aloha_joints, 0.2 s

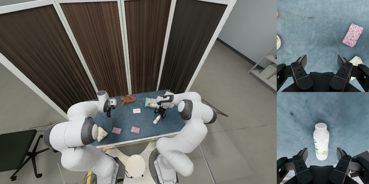R joints -50 29 40 -130 -2 125 -10, 417 -260 53, -39 34 -85, -67 -74 2, 66. L joints -33 -5 34 -147 5 142 36, 446 255 164, 0 0 -100, -100 -10 0, 70. Camera -124 -23 1151, 65 -3 -76, -6 -100 -1
[-0.585, -0.091, 0.598, -2.558, 0.085, 2.478, 0.636, 0.82, -0.869, 0.498, 0.693, -2.272, -0.041, 2.185, -0.170, 0.77]

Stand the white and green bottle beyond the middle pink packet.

[-0.586, -0.088, 0.597, -2.555, 0.084, 2.478, 0.634, 0.83, -0.844, 0.529, 0.666, -2.301, -0.057, 2.273, -0.161, 0.78]
